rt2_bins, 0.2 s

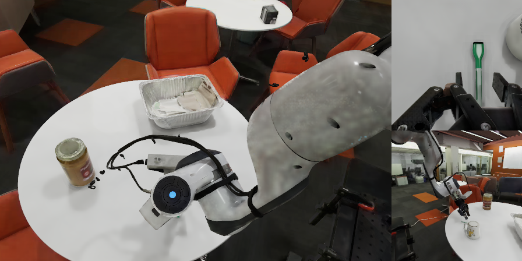R 632 114 60, 26 -44 -86, -86 -50 0, 46. Camera 412 458 769, 31 -63 -71, -86 -51 7

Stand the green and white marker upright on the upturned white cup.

0 128 128 127 128 128 128 123
